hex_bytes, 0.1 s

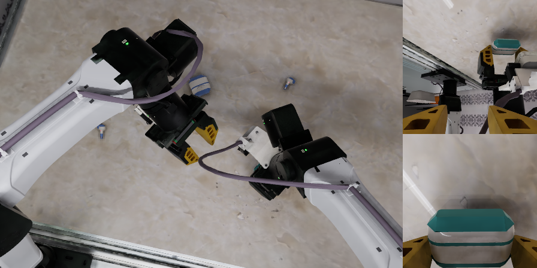R 147 742 103, -6 100 8, 67 -2 74, 59. L -3 603 124, 50 76 -42, 65 0 76, 29. Camera 779, -1 97 24, 100 1 0

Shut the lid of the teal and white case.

8027FB815807808800793800800800800800800B3A
